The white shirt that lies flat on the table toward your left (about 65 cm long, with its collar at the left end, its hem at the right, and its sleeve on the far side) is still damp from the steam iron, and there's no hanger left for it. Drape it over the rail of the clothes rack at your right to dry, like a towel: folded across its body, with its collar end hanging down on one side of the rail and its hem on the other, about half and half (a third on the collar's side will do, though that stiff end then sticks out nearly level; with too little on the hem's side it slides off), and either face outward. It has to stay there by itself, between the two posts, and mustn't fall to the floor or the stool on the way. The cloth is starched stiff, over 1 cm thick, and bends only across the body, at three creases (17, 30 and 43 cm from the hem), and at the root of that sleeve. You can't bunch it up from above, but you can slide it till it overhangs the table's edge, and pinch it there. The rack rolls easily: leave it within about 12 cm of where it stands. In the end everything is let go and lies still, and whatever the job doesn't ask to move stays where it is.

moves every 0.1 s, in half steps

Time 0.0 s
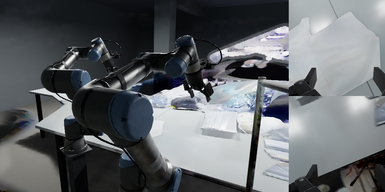C514 R567566495536588531564501423088 L447563633538587532563501423088

L510506513499498502500
L520514526496496502500
L540528552493492505500
L550536568491488505500
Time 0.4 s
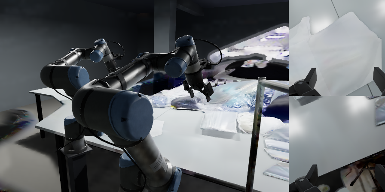C514 R567566495536588531564501423088 L450566637536588531565500424088

L570554595488484508500
L580566608485480509500
L590580615483478512500
L588584614483478512500
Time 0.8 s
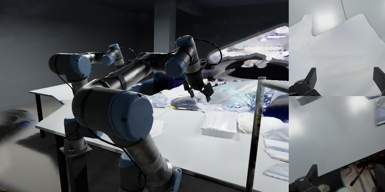C514 R567566495536588531564501423088 L466579658526593526575497434088

L586590610483478512500
L586596607483476512500
L584604600483476512500
L581608598483476512500
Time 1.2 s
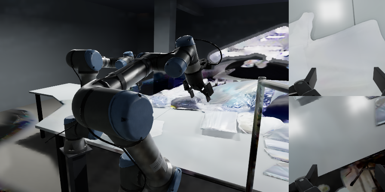C514 R567566495536588531564501423088 L481596677516597518584497446088

L577614592481476511500
L575620588480476512500
L573628579480476512500
L571632575482476513500
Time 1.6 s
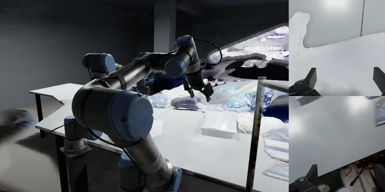C514 R567566495536588531564501423088 L494618692506599508591498459088

L558618559484480510500
L547600547487482510500
L529568528491488505500
L522550520493492505500
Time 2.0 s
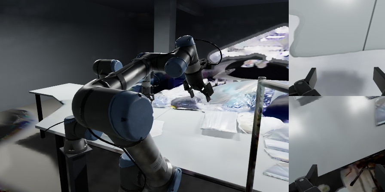C514 R567566495536588531564501423088 L502634700501600501595500469088

L509524507
L505512504
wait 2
L496512512
L491522524
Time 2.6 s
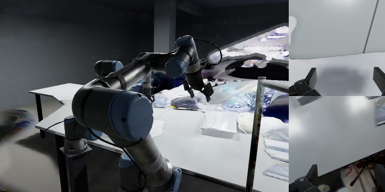C514 R567566495536588531564501423088 L502638702500600500595500470088

L484544539
L481556546
L482578545
L485588542
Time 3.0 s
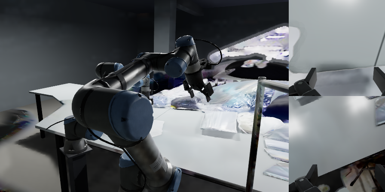C514 R567566495536588531564501423088 L499648709500600500595500470088

L489590527
L492586517
L496572505
L497562500
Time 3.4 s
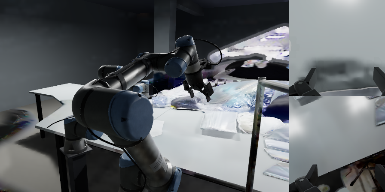C514 R567566495536588531564501423088 L498663712500600500595500470088

L498546496
L498538496
L496526492
L494522485
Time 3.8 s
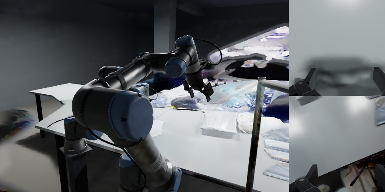C514 R567566495536588531564501423088 L498669711500600500595500470088

L491512473
L490504464
L488504454
L500500500
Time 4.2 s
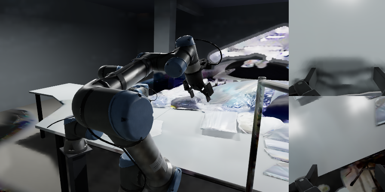C514 R567566495536588531564501423088 L497669707500600500595500470088

L500500500
L510502529
L507500521
L502502507
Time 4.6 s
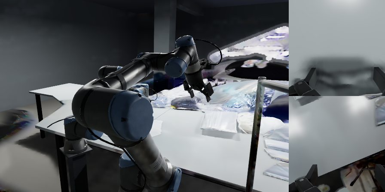C514 R567566495536588531564501423088 L497669709500600500595500470088

hold
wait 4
L496500492500494500500
L492498484500488500500
L491496470500488500500
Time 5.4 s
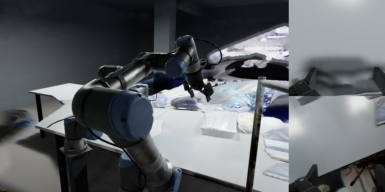C514 R567566495536588531564501423088 L497670708500600500596500473088

L492496463
L491496454501502498500
L489496450501506498500
L486496438501510498500
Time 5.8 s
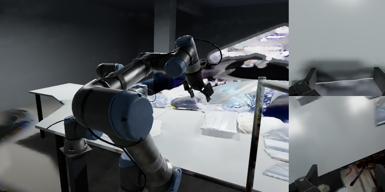C514 R567566495536588531564501423088 L494670699500600500596500473088

L483496428500514500500
L480496423500514500500
L479496424500516500500
L477496426502514501500
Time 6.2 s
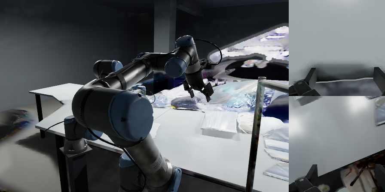C514 R567566495536588531564501423088 L490670686500600500594500465088

L477496426502516501500
L473496428502514501500
L471496428500516500500
L468496428500514500500
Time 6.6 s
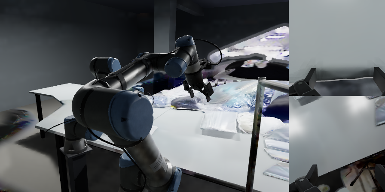C514 R567566495536588531564501423088 L485670672500600500590500456088

L468496428500516500500
L470498435501514498500
L474496443501512498500
L481498459500508500500
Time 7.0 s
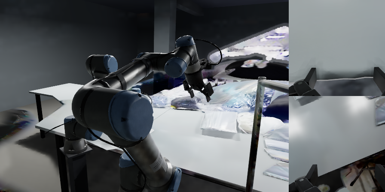C514 R567566495536588531564501423088 L481670662500600500586500449088

L485496470500506500500
L493498487
L496498492
hold
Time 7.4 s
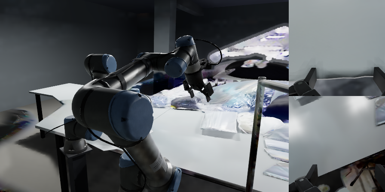C514 R567566495536588531564501423088 L479670658500600500585500447088

hold
L503480505
L507462511
L493430512
L475414508
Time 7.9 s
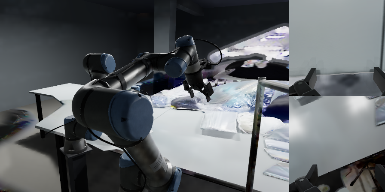C514 R567566495536588531564501423088 L478662659500600500585500447088

L427404508500518500500
L393408509500534500500
L357426509500546500500
L350440508500546500500
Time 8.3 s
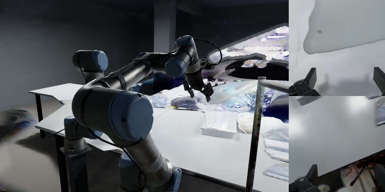C514 R567566495536588531564501423088 L462648661500600500575500434088

L342460509500544500500
L340468511500544500500
L339478510500542500500
L339482510500542500500
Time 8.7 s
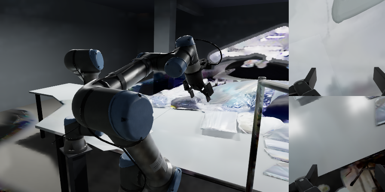C514 R567566495536588531564501423088 L430642663500600500551500414088

L339490510501540498500
L339494510501540498500
L339500510500540500500
L338502511502540501500
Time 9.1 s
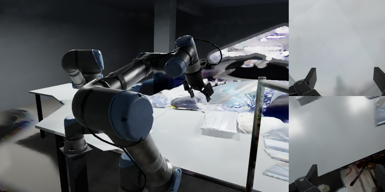C514 R567566495536588531564501423088 L401641665500600500528500404088

L338510511500540500500
L338514511500540500500
L341522514500542500500
L339524515502542501500
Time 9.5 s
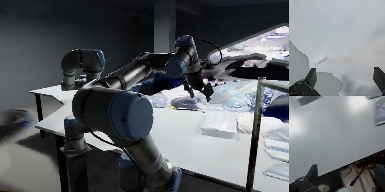C514 R567566495536588531564501423088 L372644667500600500502500400088

L341532516502546501500
L343540518500550500500
L371544517500548500500
L395542516500542500500
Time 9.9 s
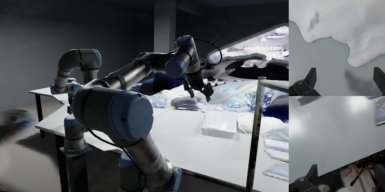C514 R567566495536588531564501423088 L346651670500600500473500404088

L437532511500530500500
L455526508500522500500
L483512505500510500500
L490506503
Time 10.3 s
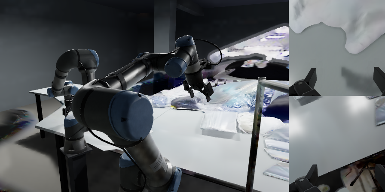C514 R567566495536588531564501423088 L339655671500600500461500408088

L499498502
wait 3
L504532501
L510564500500502500500
L515578497
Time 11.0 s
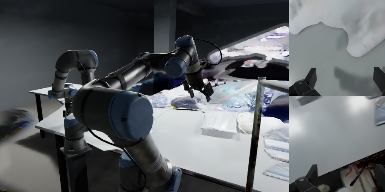C514 R567566495536588531564501423088 L340662671500600500461500408088

L515562494
L512540494
L509528495
L505516497
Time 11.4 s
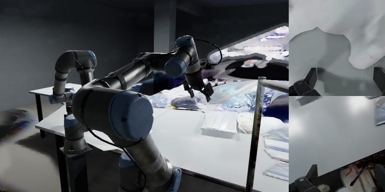C514 R567566495536588531564501423088 L341669670500600500461500408088

L504512498
L503506500
L503506500
L501504498
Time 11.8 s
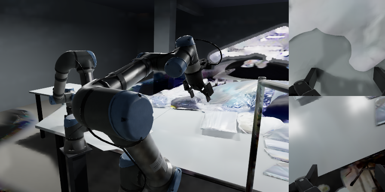C514 R567566495536588531564501423088 L342670670500600500461500408088

hold
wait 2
R496510512494494501500 L500496500
R493522525490488500500 L500490500
R484544546482474501500 L509492495
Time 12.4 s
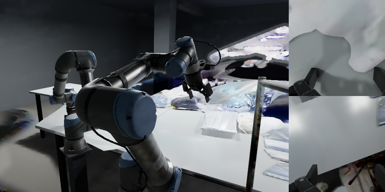C514 R566568498535589529567498426088 L342669670501600500461500408088

R479556558476466501500 L518494494
R463578575466454501500 L533500488
R451588584460446499500 L540500486
R438596584456440498500 L554500484
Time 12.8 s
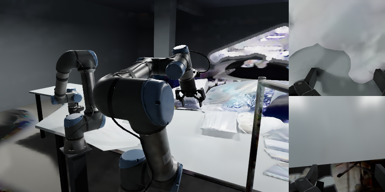C514 R559582511528594519585485450088 L348669668501600500461500408088

R436594577456440498500 L561500485499502502500
R429594566458440498495 L565498498499506502500
R427592559458438498495 L564498510500510500500
R423588546460438496494 L565498518502512501500
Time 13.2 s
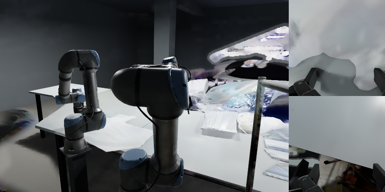C514 R546598523525597504597476491083 L359669667500600499457500410088

R420586536458438495500 L566498520502512501500
R417582524459440493500 L565498518502512501500
R418580519458438495500 L564500516500512500500
R420574510459440493500 L564500516500512500500
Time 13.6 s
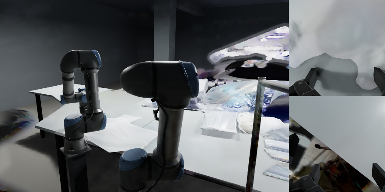C514 R532613527529595489591476534081 L371669670500600500450500413088

R424570506459438493500 L567500515500512500500
R427562498458440492500 L566498514500512500500
R428556497458438492500 L567498512500512500500
R433546495459440490495 L568500511500512500500
